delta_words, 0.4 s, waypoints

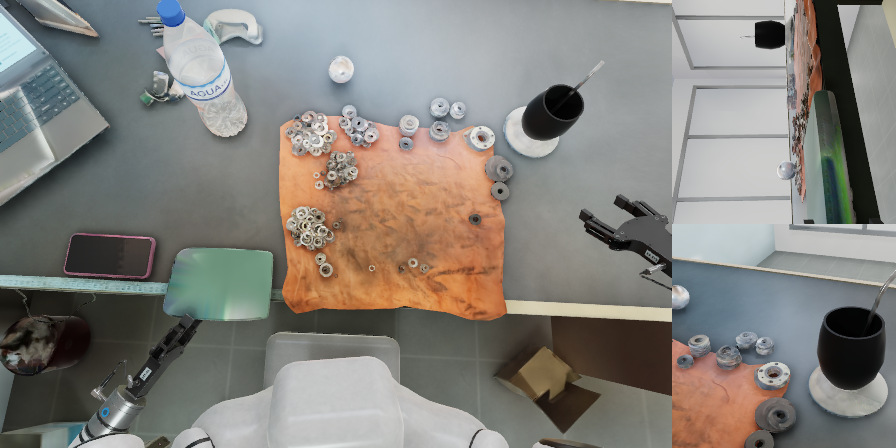R 438 573 160, -31 57 76, 93 2 37, 62. L -240 687 -15, 58 1 81, 0 100 -1, 41. Camera 697, 2 97 23, 100 -2 0

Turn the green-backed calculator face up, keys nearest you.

L right 11 up 1 away 19 tipaway 0 close 5
